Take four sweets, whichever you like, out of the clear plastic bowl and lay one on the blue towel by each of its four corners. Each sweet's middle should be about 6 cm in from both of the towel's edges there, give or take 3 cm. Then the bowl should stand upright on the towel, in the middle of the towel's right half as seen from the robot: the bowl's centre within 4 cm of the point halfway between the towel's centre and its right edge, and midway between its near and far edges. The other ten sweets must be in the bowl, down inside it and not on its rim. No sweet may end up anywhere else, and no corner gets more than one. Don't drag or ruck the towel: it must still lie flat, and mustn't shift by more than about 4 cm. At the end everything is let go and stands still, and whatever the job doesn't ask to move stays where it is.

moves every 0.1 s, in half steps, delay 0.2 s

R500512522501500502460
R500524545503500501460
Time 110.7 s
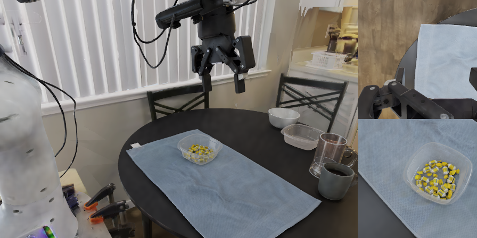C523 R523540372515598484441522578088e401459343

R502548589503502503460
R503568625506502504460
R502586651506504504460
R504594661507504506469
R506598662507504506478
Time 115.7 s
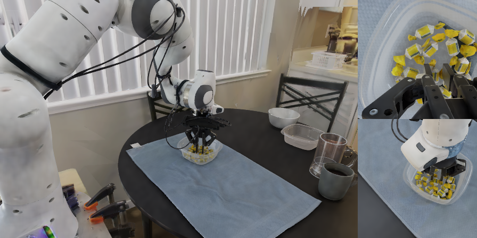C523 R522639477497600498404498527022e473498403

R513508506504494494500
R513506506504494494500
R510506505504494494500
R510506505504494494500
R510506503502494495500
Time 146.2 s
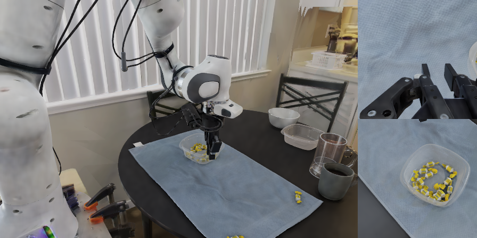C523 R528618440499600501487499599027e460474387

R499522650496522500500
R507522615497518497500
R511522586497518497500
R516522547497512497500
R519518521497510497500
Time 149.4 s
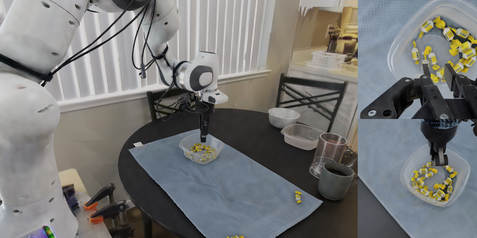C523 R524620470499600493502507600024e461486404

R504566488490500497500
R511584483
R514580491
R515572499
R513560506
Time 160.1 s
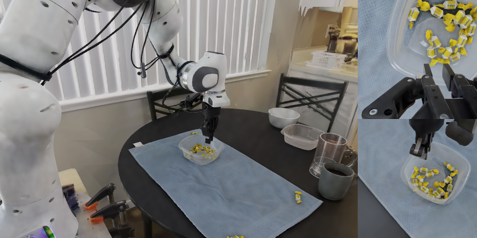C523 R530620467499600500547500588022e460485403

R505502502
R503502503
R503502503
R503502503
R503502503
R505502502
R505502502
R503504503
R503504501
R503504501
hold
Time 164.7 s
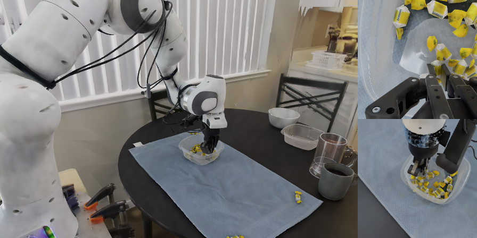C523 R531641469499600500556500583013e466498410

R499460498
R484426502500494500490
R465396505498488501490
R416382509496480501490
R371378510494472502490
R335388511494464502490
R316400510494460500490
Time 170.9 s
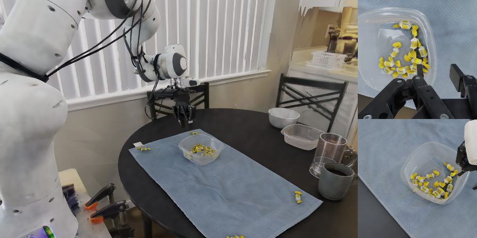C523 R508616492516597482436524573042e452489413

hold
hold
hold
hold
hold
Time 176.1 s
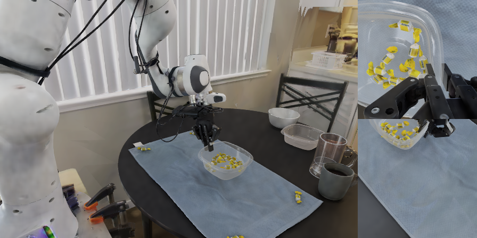C523 R530620447517597481434526571016e458478397

R551524399
R539530429
R531534452
R524536478
R521538492
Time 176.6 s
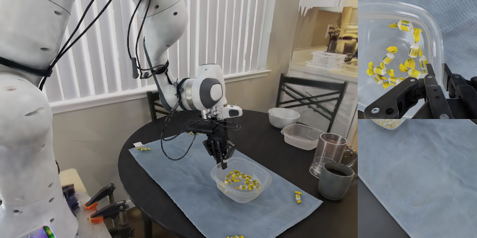C523 R538624426517597481434525571016e462477391

R520538501
R522538502
R524528502
R527520503
R529512504
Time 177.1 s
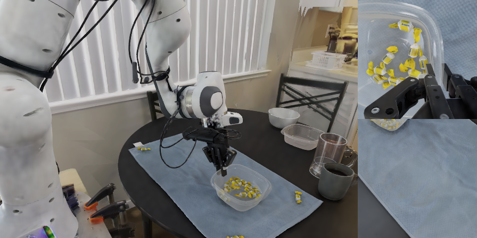C523 R537629424516597482433524571016e464479391

R529508504
R529508504
R529508504
R527508505
R519508506
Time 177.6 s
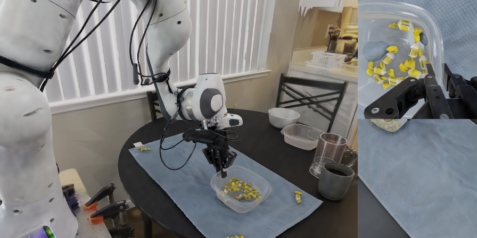C523 R538630424516597482433524571016e465480392

R510506505
R501504504
hold
R496498500
R497496497
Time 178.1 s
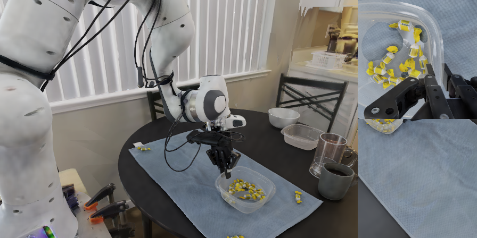C523 R541631424518597481433526569016e466482393

R497496497
R497496497
R495496498
R496496500
R496496500
R496496500
R495496498
R495496498
R496496500
R495496498
R495496498
R495496498
R495498498
R497498499500500500534
R498500501500500500534
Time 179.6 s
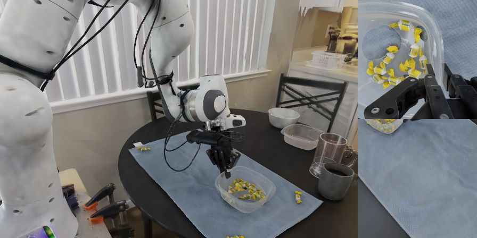C523 R541631424518597481433526570016e466482393

R498498501500500500534
R498498501500500500525
R497484503500500500517
R494470507500500500508
R487432511
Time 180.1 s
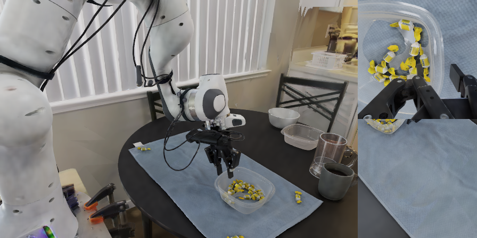C523 R540630424518597482433525570046e465480393

R482400513
R479378512
R480368510
R482390503
R484414498
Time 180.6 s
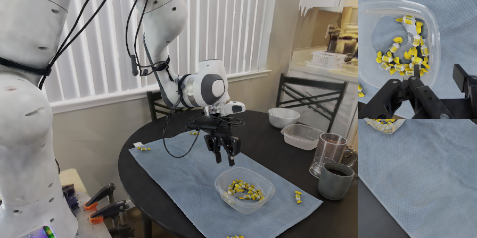C523 R540617427518597482433525570050e460474389

R488454496
R492482497
R495500498
R497506499
R498506501
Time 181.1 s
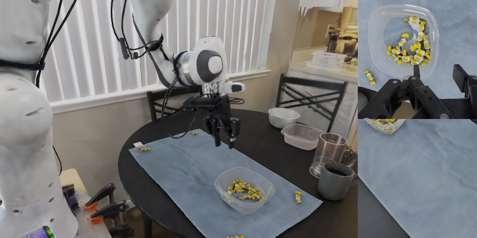C523 R538603427518597483433525570050e452467382

R501504502
R501504504
R503504503
R503502503
R505502502
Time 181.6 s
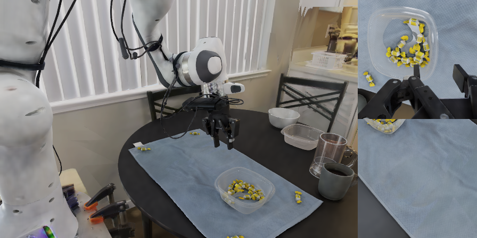C523 R537603427518597482433525570050e452467382

R505502502
R506502504
R506502504
R505502502
R503504503
R503504501
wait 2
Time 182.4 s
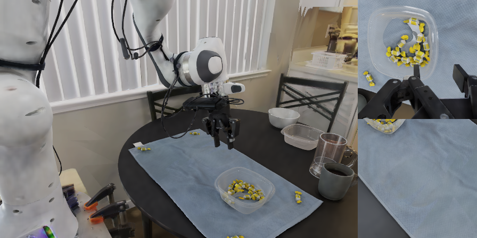C523 R538603427518597482433525570050e453468382

hold
hold
hold
hold
hold
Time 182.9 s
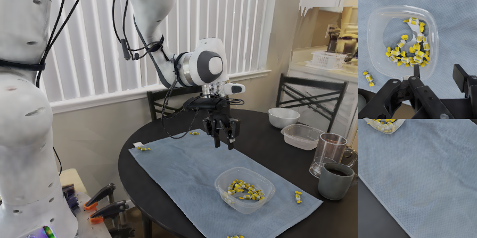C523 R538604427518597482433526570050e453468383

hold
hold
hold
hold
hold
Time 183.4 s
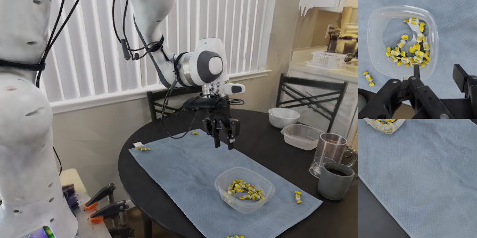C523 R538604427518597482433526570050e453468383

hold
hold
hold
hold
hold
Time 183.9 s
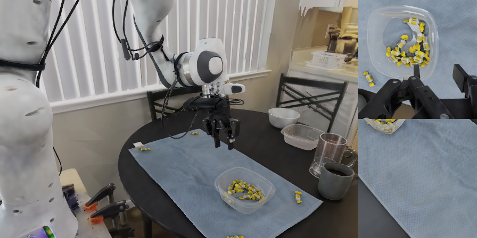C523 R538604427518597482433526570050e453468383

done
